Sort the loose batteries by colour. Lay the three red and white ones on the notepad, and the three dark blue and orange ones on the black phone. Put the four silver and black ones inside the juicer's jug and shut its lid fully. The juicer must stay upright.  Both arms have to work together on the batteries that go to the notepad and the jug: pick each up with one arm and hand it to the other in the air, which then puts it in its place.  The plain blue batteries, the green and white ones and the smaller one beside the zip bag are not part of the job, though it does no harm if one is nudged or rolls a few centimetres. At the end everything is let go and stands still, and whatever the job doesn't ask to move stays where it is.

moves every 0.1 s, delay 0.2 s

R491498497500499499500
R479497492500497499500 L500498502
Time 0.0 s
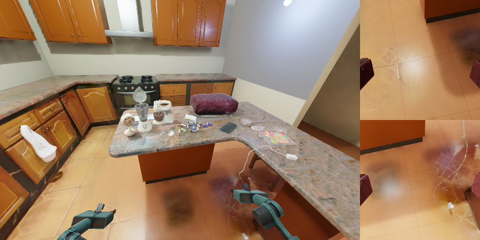C530 R595693359497574567600504501086e605646238 L397708336499577564600502499086e392647217 E500530

R467486484e504500492 L500498502
R458477476e503500490
R463463473
R473454471
R483448472e507499499
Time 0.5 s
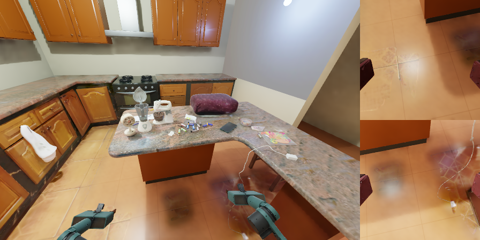C530 R583684352497573568600502502086e605646235 L397708336499576564600502499086e392647217 E500530

R491446473e514498506
R497446474499497500500
R499445475500496501500
R499444476501489501500e523493523
R499444476501482500500e537487533
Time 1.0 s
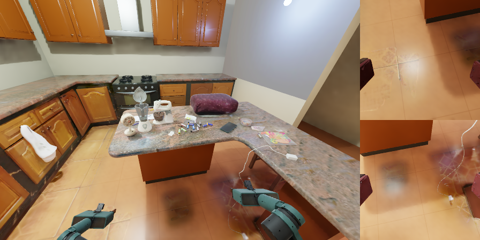C530 R579655338496574568600502503086e607645237 L397708336499576564600502499086e392647217 E500530

R500445476501480499500
R500444475501480499500
R500444475501480499500e527472552
R500443476501481500500e530463556
R501446477501482499500
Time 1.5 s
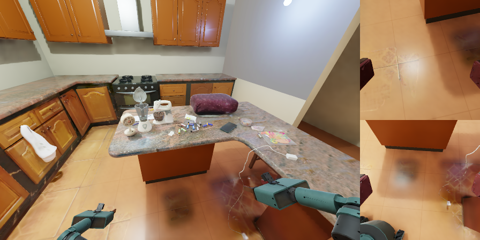C530 R579624325475573564594502535086e618637256 L397708336499576564600502499086e392647217 E500530

R500449478502482499500
R500464484501489500500
R500477489500495500500e513473521
R499491494e512485508
R499499498
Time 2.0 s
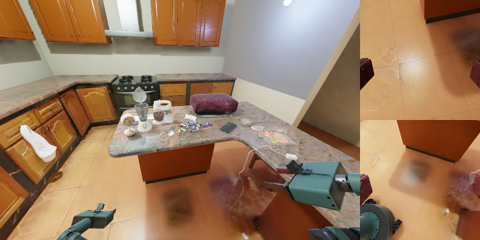C530 R581598315459571557582501557086e626619281 L397708336499576564600502499086e392647217 E500530

R498502498
R498502498
R498502498
R498502498
R499502499
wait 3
Re502500499
R503501501500502501500e507501495
R508502502499505503500e514502489
R512503503499507504500e521503482
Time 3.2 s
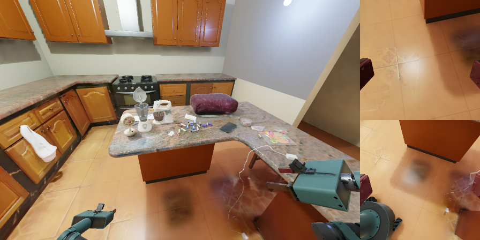C530 R581597315458571557581501558086e630616282 L397708336499576564600502499086e392647217 E500530

R515503504500508504500e527503476
R519503504500510505500e532501470
R524503504499512505500e537498463
R528502504500512505500e540494457
R530500504502512504500e540490452
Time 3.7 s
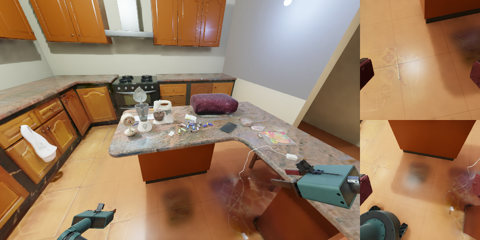C530 R589598316461568562589509545086e643616269 L397708336499576564600502499086e392647217 E500530

R531498503502513503500e541482448
R532496502503512502500e540474446
R531494501504511501500e537467444
R529491500504510499500e534457444
R525489499504507497500e529448448
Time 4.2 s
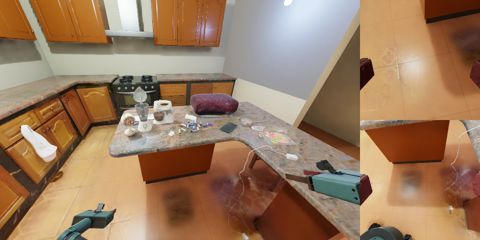C530 R604597318472563573596514525086e664607243 L397708336499576565600502499086e392647217 E500530

R519488498504505496500e523442451
R513487498503503495500e516434457
R505487498503499494500e510428462
R498488498502497494500e503426468
R490493496500495493500e496424478
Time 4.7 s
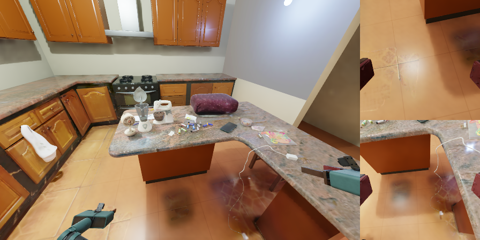C530 R614589318483557580598507516086e676577218 L397708336499576565600502499086e392647217 E500530

R483495495500492493500e490430488
R475501494498490494500e484431495
R473503492496490495500e480432502
R469508490495488495500e476437507
R468511488494488496500e473443512
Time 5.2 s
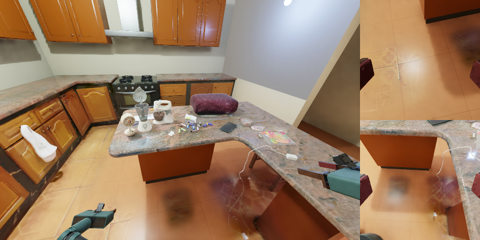C530 R605586316478559578595497530086e672539209 L397708336499576565600502499086e392647217 E500530

R469514486493488497500e472450515
R471515484492489498500e473457517
R474515484492491498500e475465518
R478515485493492498500e477472517
R482512487495493499500e481479514
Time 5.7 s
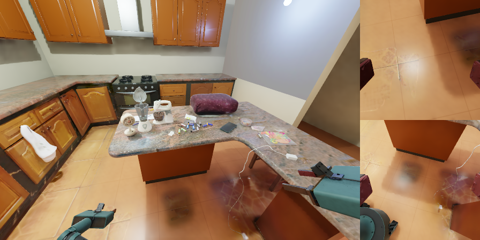C530 R589592309466570563587497550086e659512215 L397708336499576565600502499086e392647217 E500530

R488509490496495499500e486485510
R494506494497497499500e492492506
R497502497e497497503
hold
hold
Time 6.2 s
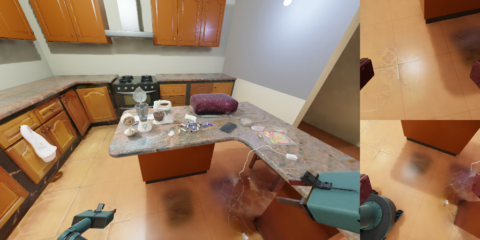C530 R581597303462575554582499558086e651502221 L397708336499576565600502499086e392647217 E500530

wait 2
L499499501e499500501
L497497503e494500503
L495494507500502500500e488499507
L492490511501504501500e483498510
L489486515501505501500e477497514
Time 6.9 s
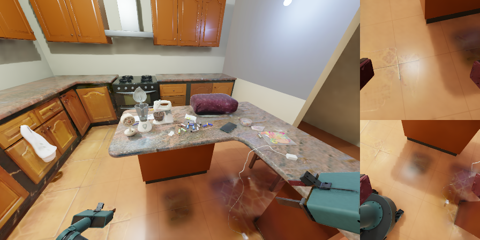C530 R581597303462575554581500558086e651502221 L396708337499576564600502499086e391647217 E500530

L487482518500505501500e472495518
L485478520500506501500e468492521
L484475521501507501500e464489523
L482471522500508502500e460484525
L481466522499509503500e458480528
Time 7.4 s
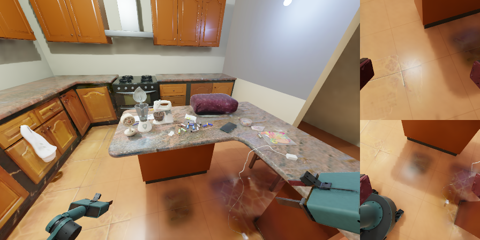C530 R581597303462575554581500558086e651502221 L389699346505576565599503489086e376643227 E500530

L479462520499509503500e456474527
L479458519499509503500e456469527
L478455515498510504500e455463526
L478452511498510505500e456457525
L477450507497510505500e457451522
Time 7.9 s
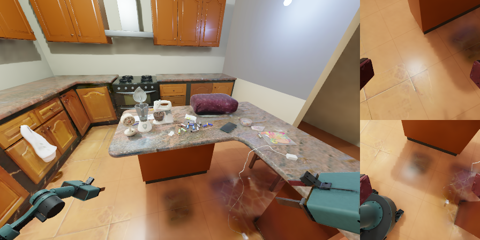C530 R581597303462575554581500558086e651502221 L380682356511578562596507474086e355632239 E500530

L477448502496510506500e460445520
L476444497495509506500e463440515
L477444490495509506500e467437510
L477443484494508506500e471433503
L477443478493507506500e476431499
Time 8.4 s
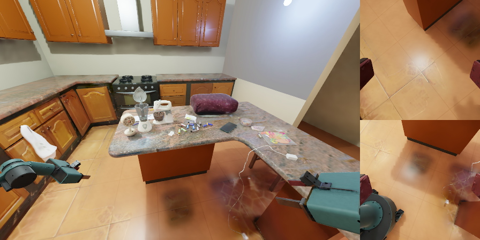C530 R581597303462575554581500558086e651502221 L368654358515583554588513455086e333605251 E500530

L478441474494506506500e481431492
L482446469493506506500e487433487
L483446463492505505500e491432482
L486448460493503504500e496437476
L488451458493502504500e501441472
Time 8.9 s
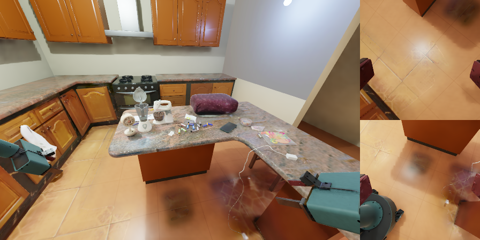C530 R581597303462575554581500558086e651502221 L357621343512591539579515440086e321566247 E500530

L492455456493501502500e505445469
L496454456495500501500e509449465
L499462455494500501500e513451464
L501466456494500500500e515459466
L504470459495499499500e515466467
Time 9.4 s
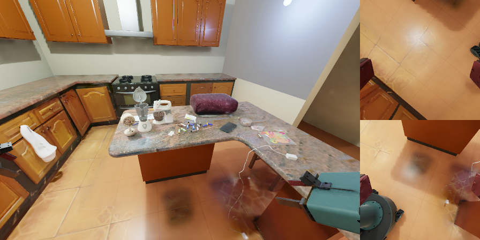C530 R581597303462575554581500558086e651502221 L353598321510596528576511436086e322538233 E500530

L506473463496499499500e516471468
L506477466497499499500e516476471
L507481470497499498500e514482474
L507484476498499498500e513486478
L506489481e511489483
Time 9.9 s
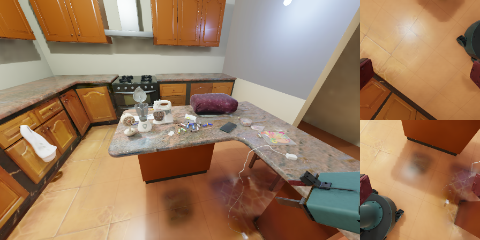C530 R581597303462575554581500558086e651502221 L356583300511598519577504436086e330520216 E500531

L505492486499499499500e508493488
L503495493e504496494
L501499498e502498498
hold
hold
